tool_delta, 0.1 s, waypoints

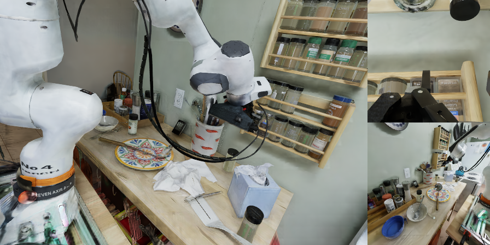R 278 242 677, 44 75 49, -73 -1 68, 56. Camera 503, 7 37 93, 98 -18 0

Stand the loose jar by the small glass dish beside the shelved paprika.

R543519536502499499501
